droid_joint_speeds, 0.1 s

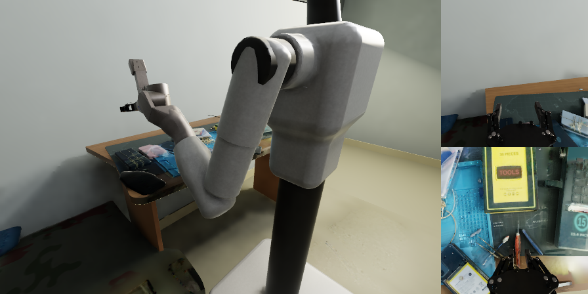R joints 75 64 -97 -129 138 9 -76, 349 -220 33, 34 -6 -94, -19 -98 0, 23. L joints -11 11 0 -116 -9 52 -4, 576 246 199, 96 -11 -26, -12 -99 -2, 70. Camera -229 549 381, 66 -63 -40, -69 -72 0

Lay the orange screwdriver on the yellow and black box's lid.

[-0.06, -0.03, -0.04, 0.10, -0.08, 0.00, 0.08, 0.67, 0.00, 0.00, 0.00, 0.00, 0.00, 0.00, 0.00, 0.00]
